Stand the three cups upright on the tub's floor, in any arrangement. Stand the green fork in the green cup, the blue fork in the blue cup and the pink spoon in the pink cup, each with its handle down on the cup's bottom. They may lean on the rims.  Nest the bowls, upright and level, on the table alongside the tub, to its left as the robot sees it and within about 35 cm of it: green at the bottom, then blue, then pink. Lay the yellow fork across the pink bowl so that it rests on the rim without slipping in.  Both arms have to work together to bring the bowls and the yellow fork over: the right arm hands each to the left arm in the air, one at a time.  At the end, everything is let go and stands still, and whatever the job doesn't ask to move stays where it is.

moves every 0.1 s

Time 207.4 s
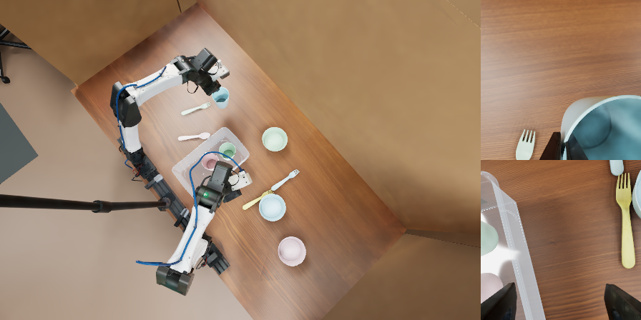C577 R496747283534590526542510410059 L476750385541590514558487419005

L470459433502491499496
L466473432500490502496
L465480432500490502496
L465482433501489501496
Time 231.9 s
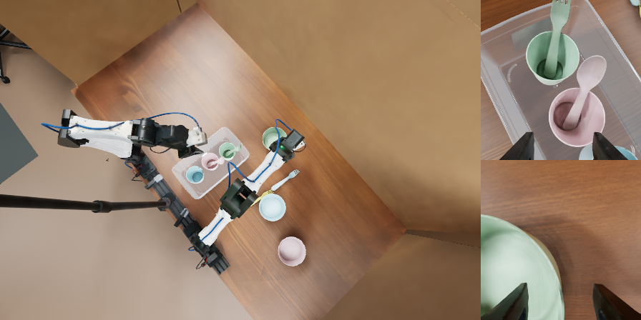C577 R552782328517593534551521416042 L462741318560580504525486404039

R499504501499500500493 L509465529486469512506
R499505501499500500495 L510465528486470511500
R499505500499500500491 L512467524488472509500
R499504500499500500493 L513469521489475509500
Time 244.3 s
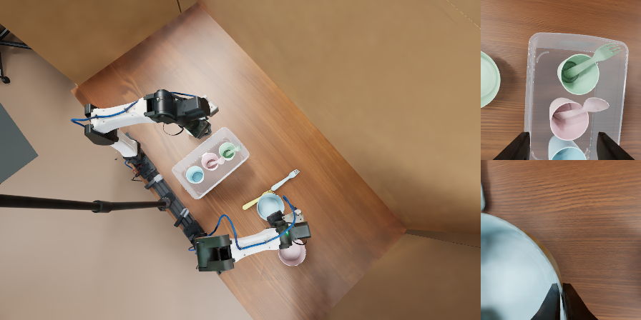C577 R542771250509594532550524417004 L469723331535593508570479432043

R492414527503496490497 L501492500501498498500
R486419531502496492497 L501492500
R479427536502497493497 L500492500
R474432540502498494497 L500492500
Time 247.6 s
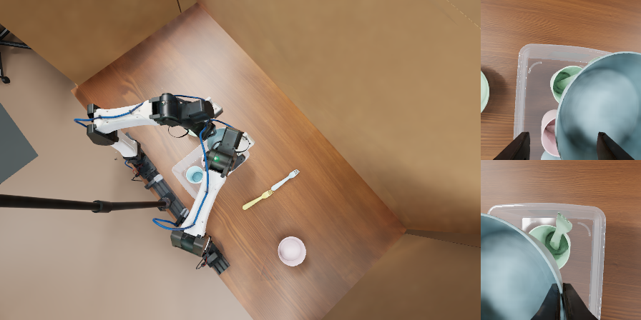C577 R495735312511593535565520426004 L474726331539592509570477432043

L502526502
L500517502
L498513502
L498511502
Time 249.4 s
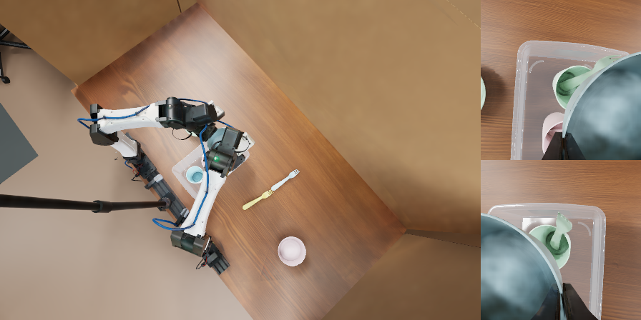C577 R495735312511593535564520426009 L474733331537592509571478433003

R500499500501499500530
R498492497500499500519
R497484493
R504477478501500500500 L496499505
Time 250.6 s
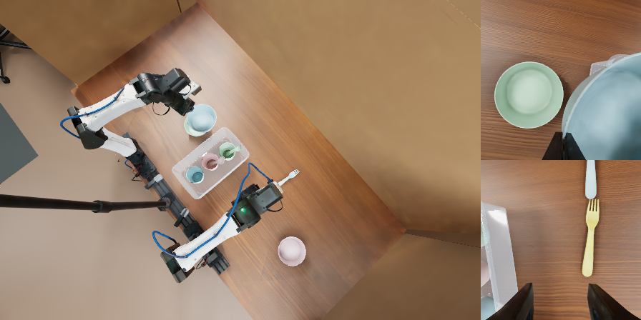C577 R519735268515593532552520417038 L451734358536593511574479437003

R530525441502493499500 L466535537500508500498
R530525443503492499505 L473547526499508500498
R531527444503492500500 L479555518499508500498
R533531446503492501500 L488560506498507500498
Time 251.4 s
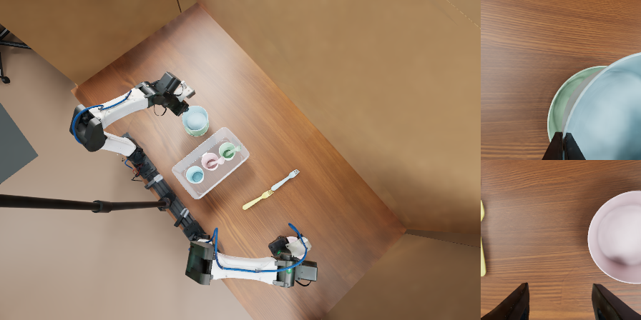C577 R544752223515594532548521415042 L441766369539591512569480431003

R541526446503496497500 L499544494495501501498
R540529449503496498500 L498536493495501502498
R539531451503496498500 L498529494495500502498
R533531462503496498500 L499519495496500501498
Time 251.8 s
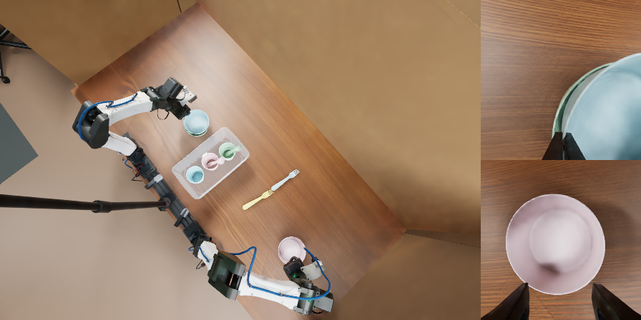C577 R558762204516594532548521415042 L441774368538592511569480431003

R527531472504496498500 L499514495496500501498
R518525489504497498500 L499511496496500501498
R512520500504497498500 L499511496496500500498
R505512506504498499500 L499511496496500500498
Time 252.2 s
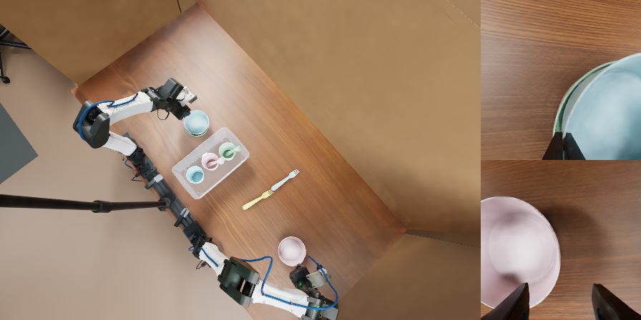C577 R563769197517593532550520416042 L441775368538592511569480431003

R502508507504498500500 L499511496496500501498
R500507506504499501500 L499508496497500501498
R500507506504499501500 L500504498
R500507506504499501500 L500502499
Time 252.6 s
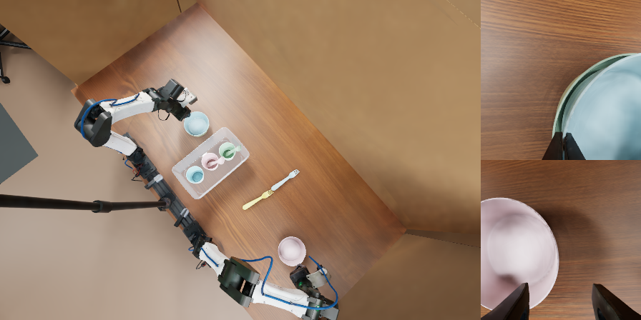C577 R564769197517593532550520416042 L440777367537593508569478431003

R500507506504499501500
R500506505503499500500
R500504503
R499502502
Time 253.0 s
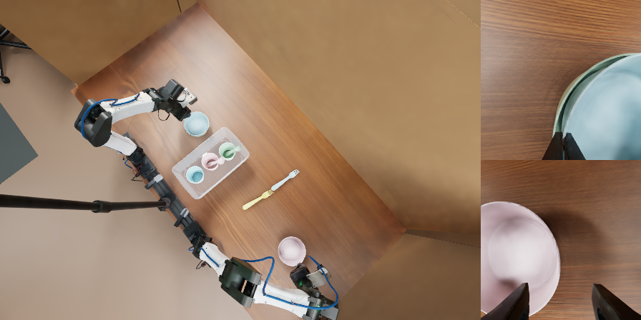C577 R564770198517592534551521417042 L440777367537592508569478431003

R498503502
R497503502
R497503501
R498501500
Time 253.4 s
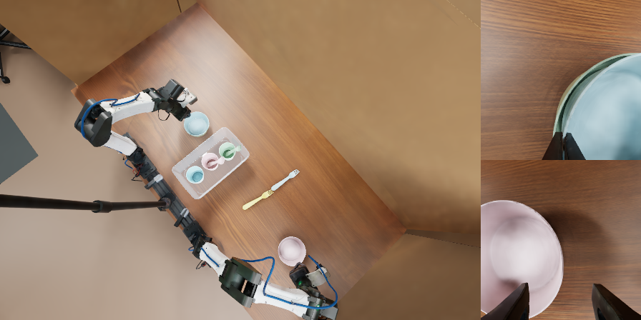C577 R564771199516592535551523417042 L440777367537592508569478431003

hold
hold
R500505500500501500500 L500499500500500500538
R500511501499502501500 L500499500500500500538
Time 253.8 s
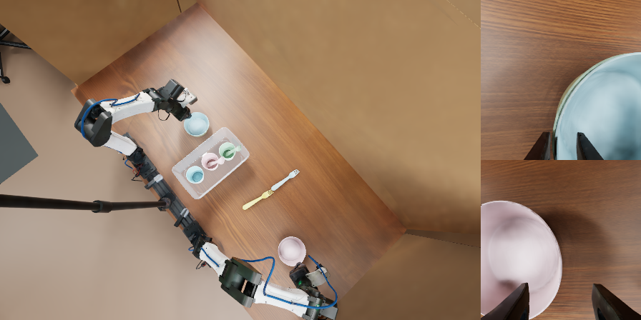C577 R564772199517592535551522417042 L440777367537592508569478431029

R500518505 L497494499500499500522
R502522507 L495488499
R502525510 L494476496
R502526512500501503500 L497463496
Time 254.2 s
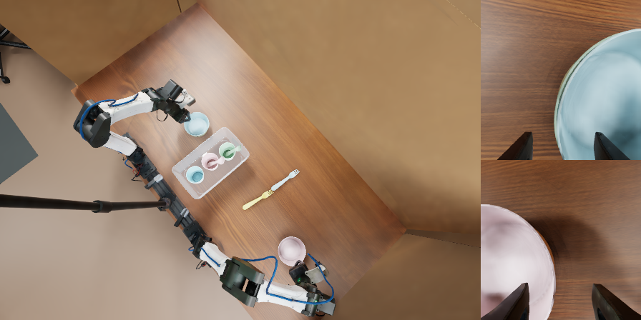C577 R565777199519592534551521416042 L437777365534594504570478432040

R500522511500501503500 L505449497504500496500
R500516508500502503500 L512440497506500495500
R500509505500502503500 L519438491506500495500
R500506503 L525439484506500496500
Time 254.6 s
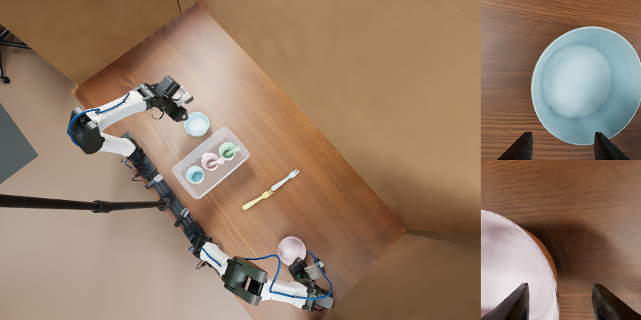C577 R565782202518592535550522416042 L439762360535594503569477432040

R500504503 L528441481505498496500
R500504503 L529443480505496497500
R500503503499501501494 L529444479505495497500
R500503503499500501494 L529445478505495497500
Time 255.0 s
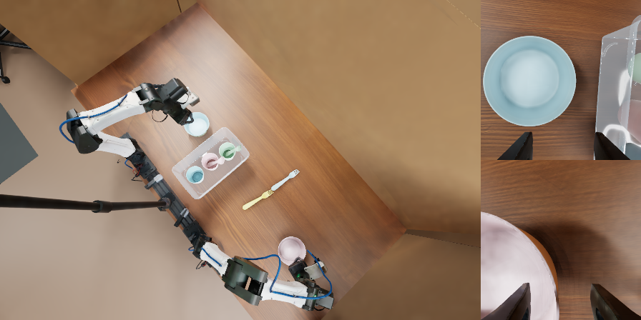C577 R565783202518592535550522416039 L448746350536593503567476430040

R500503502499500502490 L528448478504494498500
R500502501499500501493 L529452478504494499500
R500502499499501501488 L529456478504494499500
R500500499499500500491 L529457478504494498500
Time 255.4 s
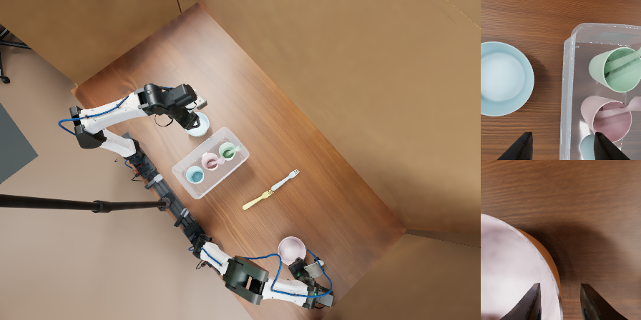C577 R565784203516593534549522416025 L458733340536593504567477430040

R500499499500500500474 L526463480504494498500
R501499500500500500478 L524467482504495498500
R501490500500500500495 L520474485504495498500
R501482500 L518477487504495498500
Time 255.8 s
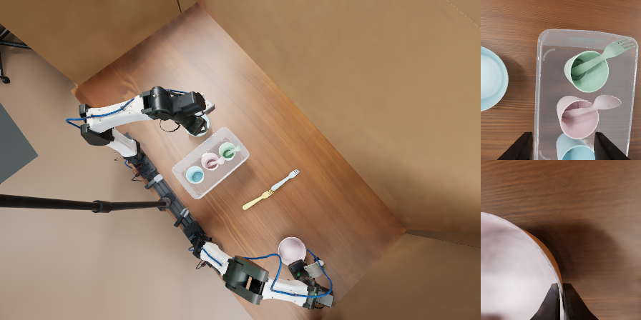C577 R564784203515593534548523416004 L466725333536593505568478431040

R501463502 L512482491503496498500
R503445504499499496500 L510485494503497498500
R499428513499498494497 L505489498503497498500
R495414520498497491497 L503490500504498499500
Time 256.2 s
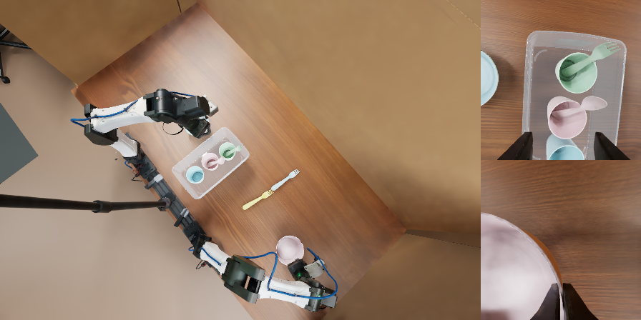C577 R560773206508593536548528417004 L469723330536593506570478432040

R490410530497497489497 L501491501504498499500
R484415537498498489497 L501491501504499498500
R476428546499498492497 L501491501503499498500
R472437550499499493497 L500491501503499498500
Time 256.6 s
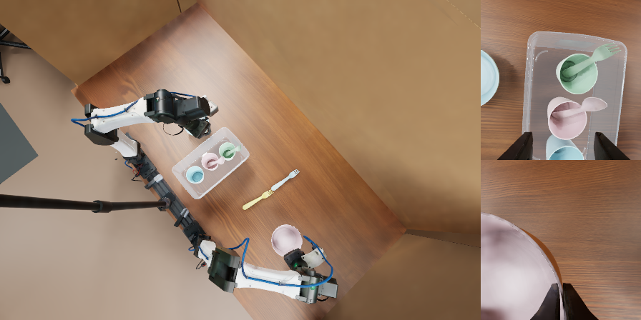C577 R554750220511593535554524419004 L469722330536593507570478433040

R467447555499499494497 L500492501503500498500
R462455558500500496497 L500495501
R457466560500501498497 L499497501
R456473561501502499497 L499497501
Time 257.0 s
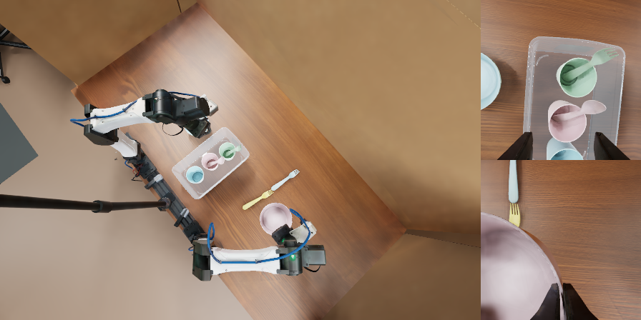C577 R542737241512593535560521423004 L469721331537593509571479432040

R454479561501502500497
R456482560501503499497
R458486560501504499497
R458490559501505499497
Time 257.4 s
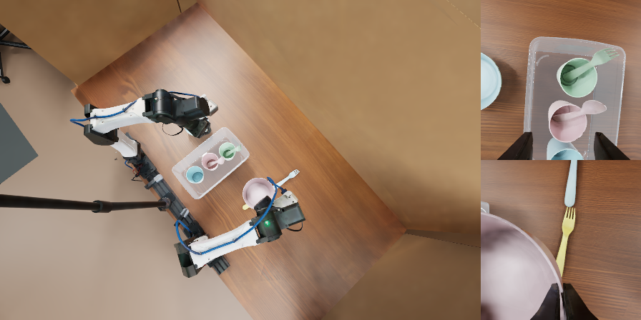C577 R529733262510593535564521426004 L469721331537593510571479432040

R458493559500506500497
R459495558500506499497
R460497557501507499497
R462500556501507499497
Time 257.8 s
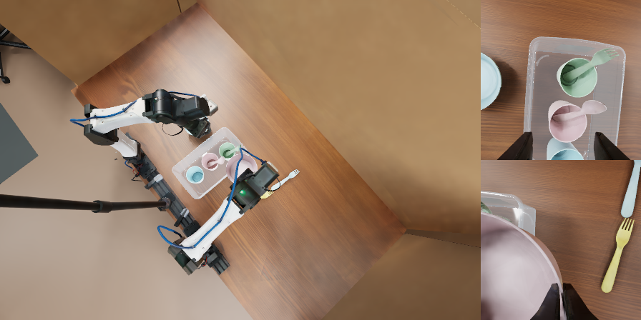C577 R512733288509593536567521429004 L469721331537593510571479432040

R464503554500507500497
R468506555499507500497
R476501548501508499497
R482495542503508497497
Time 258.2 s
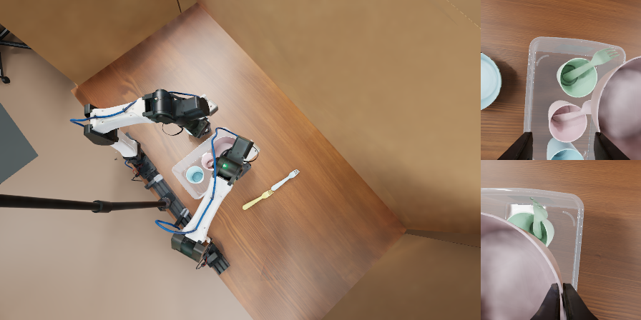C577 R498738306506594533567520429004 L469721331537593510571479432040

R490490528503507497497
R496489521504506497497
R502489512503505497497
R504489507503504497497
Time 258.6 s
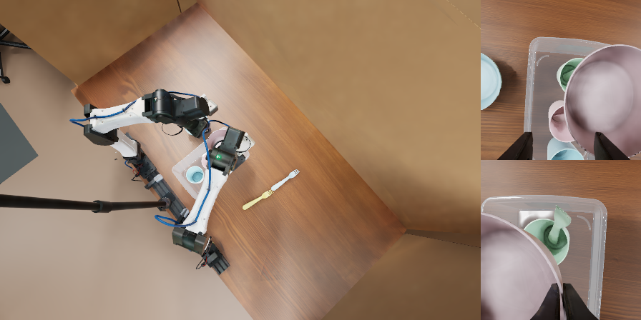C577 R494738312508594533564520426004 L469721331537593510570479432040

R505489504503503497497
R505490503503502497497
R504490503503501497497
R504490503503501497497
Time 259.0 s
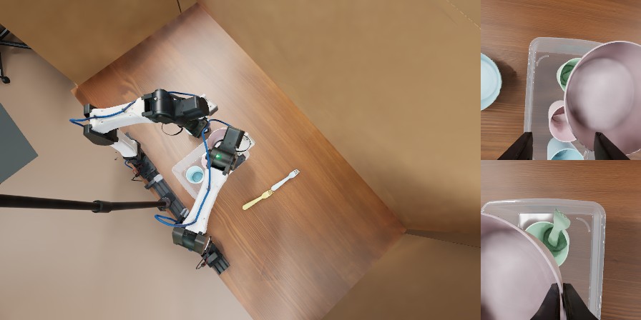C577 R495737312510594533563520425004 L469721331537592510570479432040

R503491503503501498497
R502493502
R501495501
R501496500
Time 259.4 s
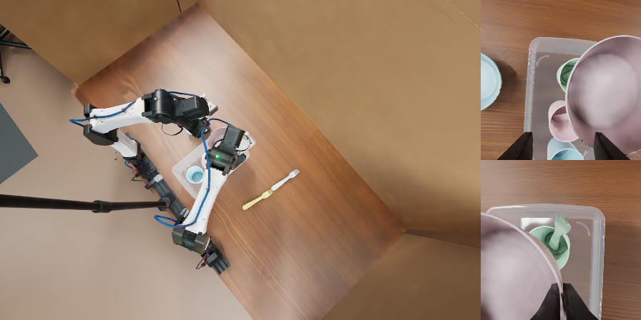C577 R495736313511593534563520425004 L469721331537592510570479432040

R500497500
R500497500
R500497500
R500497499
R500498499
R500498499
R500498499
R500498499
R500498499
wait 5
L506508501
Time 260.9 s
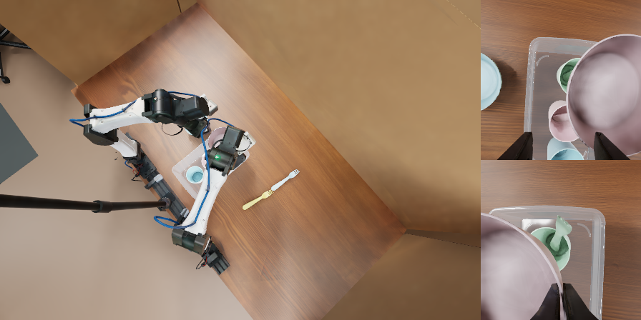C577 R496735313511593535563520425004 L469721331537592510570479432040

L511515502499500499500
L514525503
L512537502499500503500
L508536502499500504500
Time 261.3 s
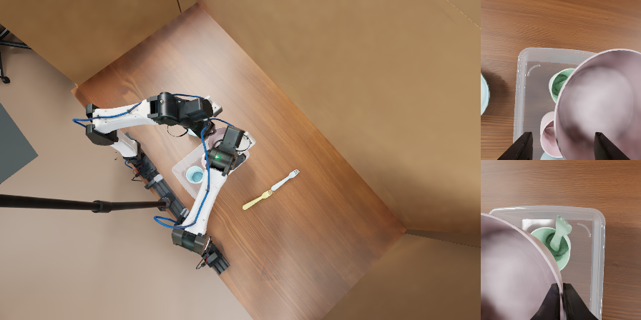C577 R496735313511593535563520425004 L474725331541591509569476432040

L505532502499500505500
L502525502499500505500
L501520503500499504500
L501518503500499504500
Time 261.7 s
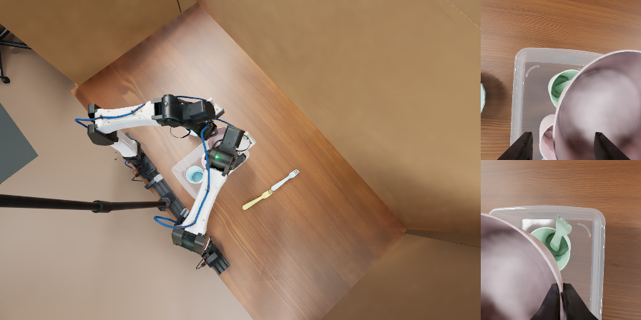C577 R496735313511593535563520425004 L475728331541591509569476432040

L500517503500499504500
L500516502499499504500
L500516502499499504500
L500514502499500504490
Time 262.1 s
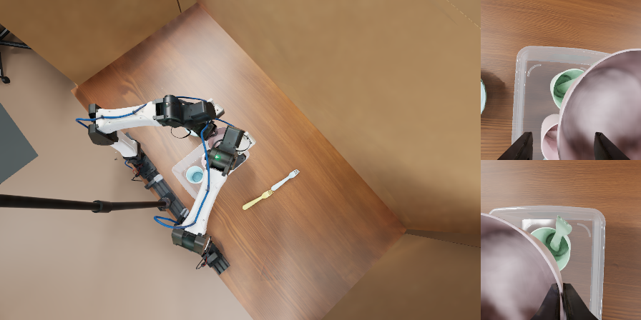C577 R496735313511593535563520425004 L475730331539592509569477432037

L501511501500500503490
L502508501500500502487
L501504500500500501491
L501501500500500500474
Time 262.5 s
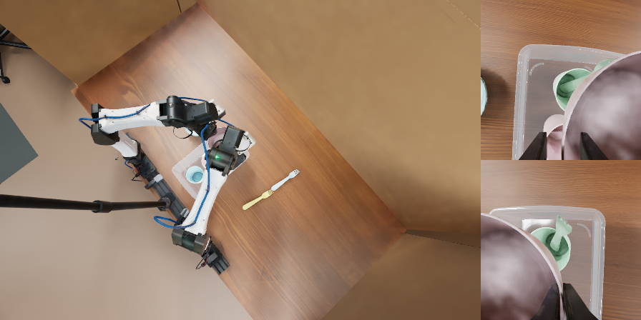C577 R496735313511593535563520425004 L475732332537592509570478432022

L500500500500500500478
hold
hold
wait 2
R500500500500500500530
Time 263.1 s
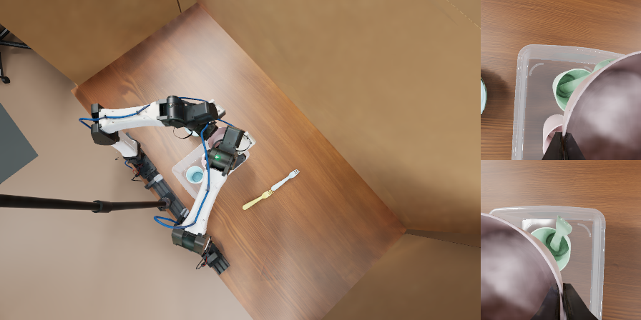C577 R496735313511593535563520425009 L475732332537592509570478432003

R500500500500500500530
R498492496500500500519
R497484493
R505484479496501503500 L494497506
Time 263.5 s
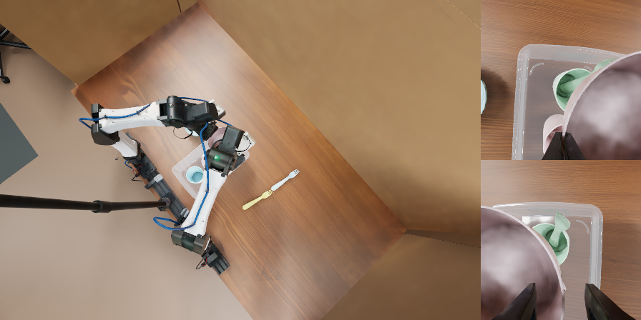C577 R495732311511594533563519425033 L475733332537592509570478432003

R513487466493501506500 L489494512
R525513458488502511500 L473486528
R531535457485501514500 L460476538
R532555457481500517500 L449470547501502497498
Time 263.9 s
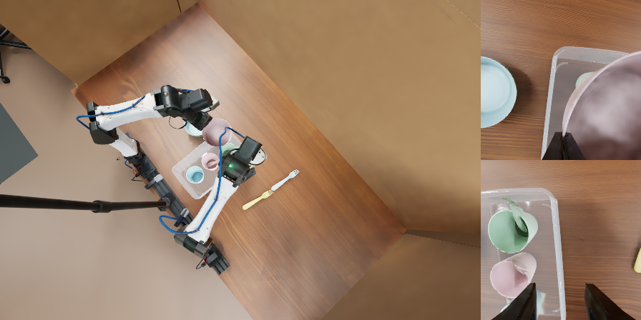C577 R505733296504597522555516418033 L466731343533594509574480436003

R529571456477498521500 L446469549502504495498
R528579457476498523500 L447490547502506496498
R527578457477498523500 L449510543502507497498
R524575459478498522500 L460537532501508498498
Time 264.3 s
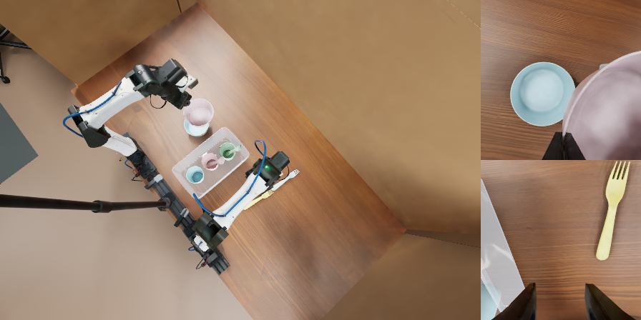C577 R517754282484599499549507413033 L448732362534593511576480438003

R522574459478498522500 L471551523501509497498
R516568465482497517500 L481562509501509497498
R513560471487497512500 L487565503501507498498
R507544482492497506500 L493557497500506498498
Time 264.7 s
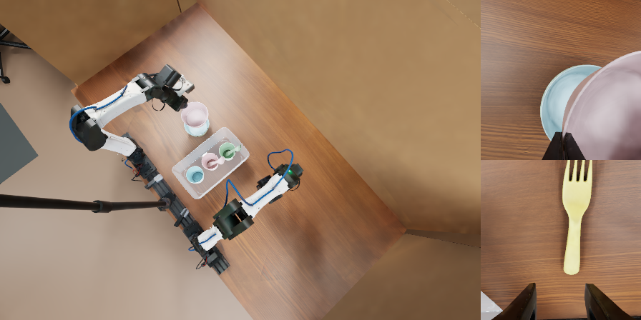C577 R524772273470594485547502412033 L441756368535593509573479435003

R499535487494497506500 L495550496500504498498
R494526489495497506500 L499541496500503498498
R493521490495498506500 L499538496
R493517491495498505500 L500528496
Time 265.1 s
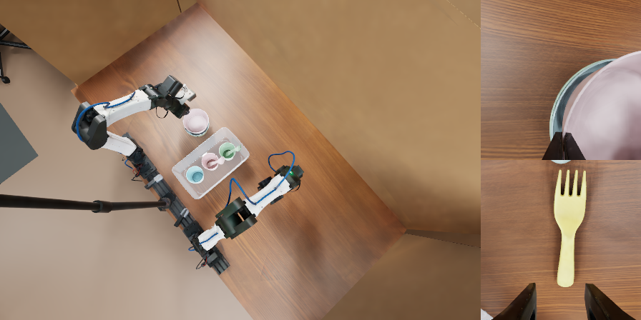C577 R525775272470594484549501413033 L440772367536593509571479433003

R493517492495499505500 L500520497
R493517492496499505500 L501509498
R493517492496499505500 L502503499
R494514493496499505500 L502499499
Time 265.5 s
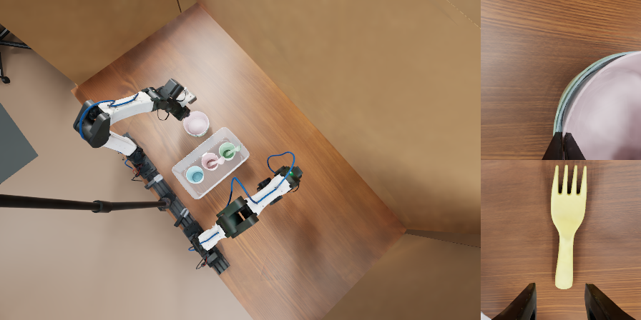C577 R524778271467593482549501413033 L440776367536593509571479433003

R497508496498499502500 L502498500
R499502498 L502498500
L502498499
L502498500
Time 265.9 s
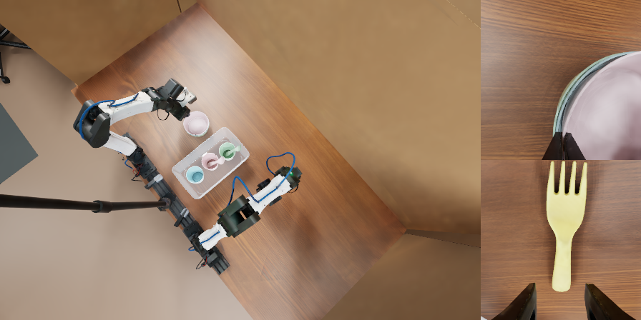C577 R523780270466592480550500413033 L440776367536593509571479433003

L502498500
L502498500
hold
hold
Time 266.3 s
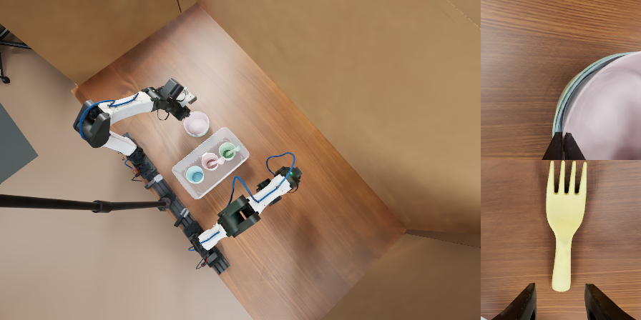C577 R523780270466592480550500413033 L440775367537593508571478433003

hold
R501506499500501500500 L500498501501500499538
R501514498500502500500 L500498501501500499538
R500520498 L497493499500500500522
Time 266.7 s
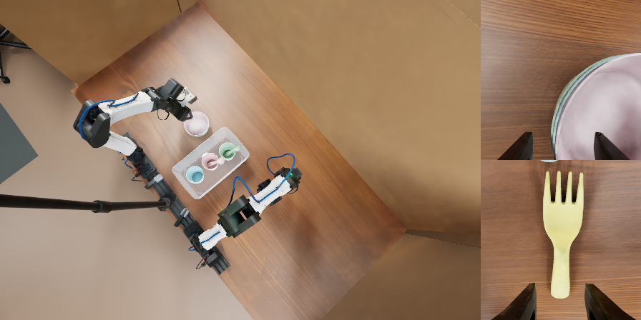C577 R524782270467593481549500413033 L440775367537592508570477432039

R499523498 L494487499
R497522499 L493476495504502499500
R497521498498501503500 L498464495509504497500
R497514498498501502500 L502455489514508495500
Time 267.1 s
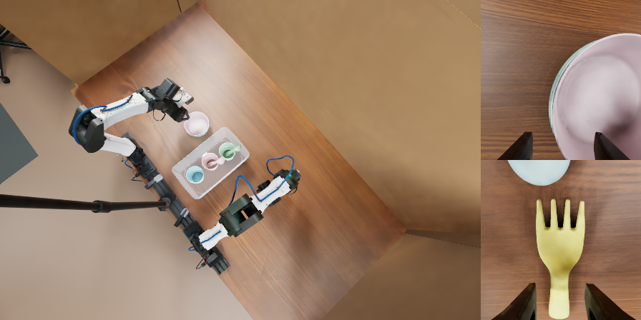C577 R524788269467593482549500413033 L438770364538592508569478431040

R497509499 L505453484517511496500
R498506499 L512454476522515496500
R498505500 L516457471525516496500
R499505500 L518461468527516496500
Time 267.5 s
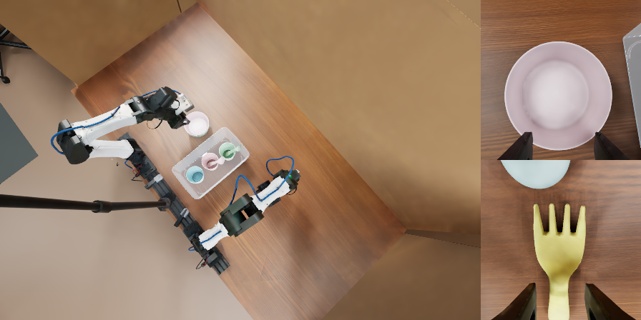C577 R524788269467592481549500413033 L443755352548586518551489415040

R498505500 L517466468527515497500
R499505500499501501494 L516471469527513497505
R499504500499501501494 L516473470527512497505
R499503500500501501492 L517472471528511496500
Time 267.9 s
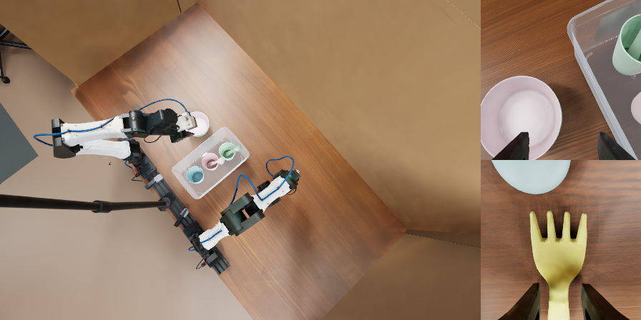C577 R524790269466592481549500413027 L451746337559577525529509405044

R500501500500500500494 L518471472529510495500
R500500501500500500475 L519469474529510494500
R500500500500500500477 L521467476529510493500
R500491500501500500489 L521468479525507494500
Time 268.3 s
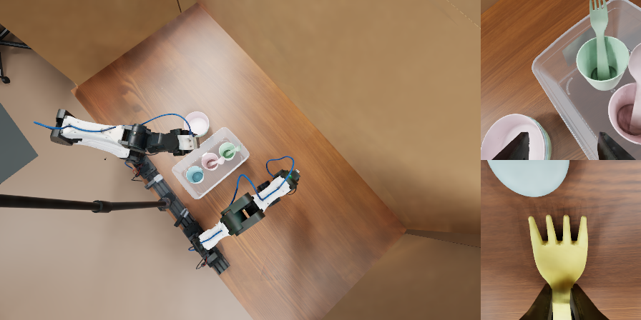C577 R524790269466592481549500413012 L458740324569566531511532406044

R500483500501500499489 L521470481522505494500
R498464500504501497489 L518472485517502494500
R499446501508502494490 L516475487514501495500
R496424502515505491490 L513479492510499496500
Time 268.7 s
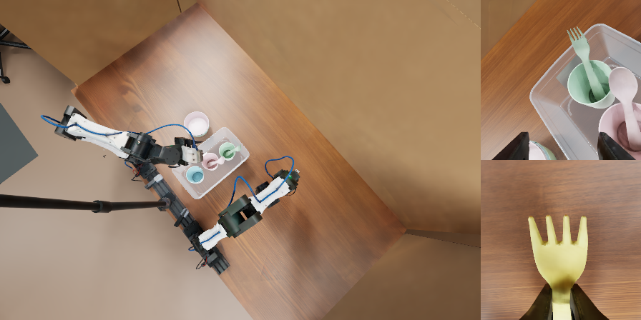C577 R521785267464591479549499413012 L463737317573560534505545411044

R491413502521508491490 L511481494506498496500
R483412508524510492490 L507484498504497496500
R475416514525510493490 L505485500503497496500
R469424529526509497490 L504486502502497496500
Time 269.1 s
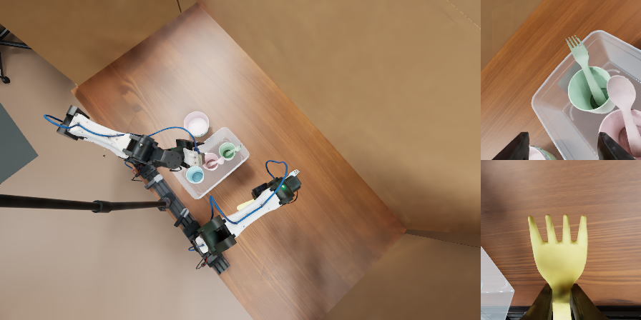C577 R517757267472596503539514409012 L465735315573558536504549413044

R466427541526509499490 L504486502502497496500
R463438558526509503490 L503486501502497496500
R458448569525509506490 L503487501502497496500
R456462575520511512490 L502490502501498497500
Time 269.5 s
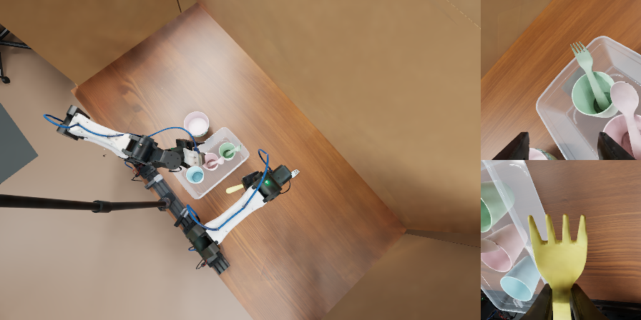C577 R506742284471592525532534412012 L466733315574556537506550413044

R456470577516512516490 L501495502
R459479576511513519490 L501497501
R462490574506513521490
R466494562503511517490
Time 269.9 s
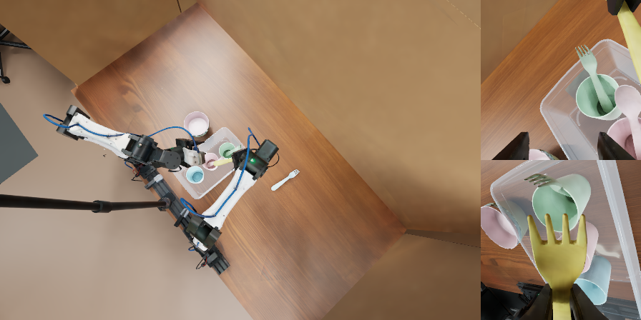C577 R495740308461585536518546413012 L466732315574555538507550414044

R469493552502509513490
R477488536502506508490
R483486526503504505490
R490487515503503503490
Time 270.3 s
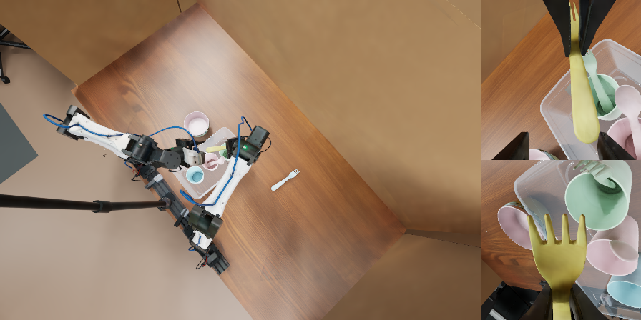C577 R489741319458582538509545411012 L466732315574555538507550414044

R493487510503501502490
R495488507504500501490
R495489507504499500490
R494489506504498501490
